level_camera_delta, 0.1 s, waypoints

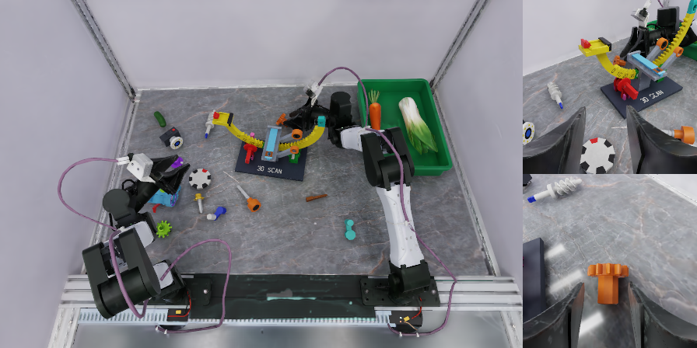R 59 902 714, -90 13 43, 44 20 87, 42. L -249 745 450, 64 -15 75, 76 -1 -65, 40. Camera 948, -4 88 48, 100 4 0

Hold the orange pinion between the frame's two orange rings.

R496523500494500499499 L499499500500499500501
